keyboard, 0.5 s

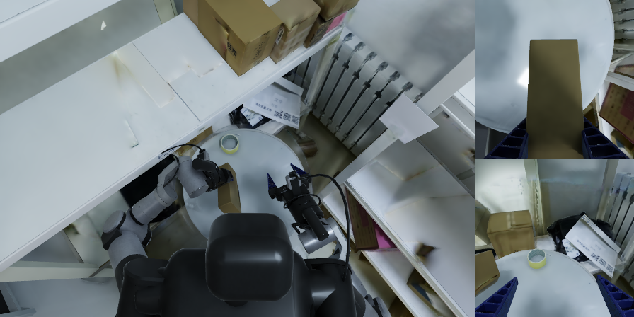R 143 1075 337, -37 34 87, 92 -2 40, 90. L -59 1153 315, 34 92 22, 86 -39 32, 49. Camera 1430, -1 94 34, 100 1 0

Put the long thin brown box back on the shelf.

R> a37 f22 s38 k4 q9 l2 x1 L> d17 f24 w31 k7 q14 j11 x41
